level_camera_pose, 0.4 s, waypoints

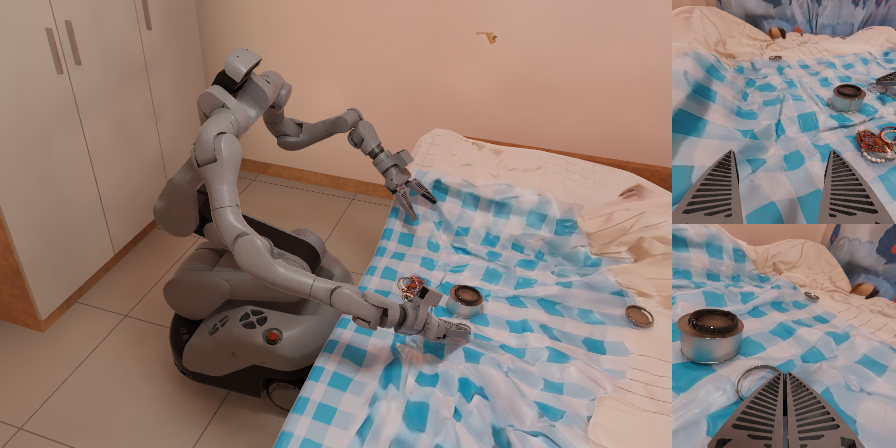R 359 1212 1238, 81 51 28, 44 -23 -87, 1. L 300 1134 1745, 63 60 -49, -61 0 -80, 119. Base. Camera 1274, 0 56 83, 100 0 0
R590803560581551528544477413001 L575784686563560451439500420119 B500500500

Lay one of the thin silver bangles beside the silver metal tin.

R590803560582550528544476413000
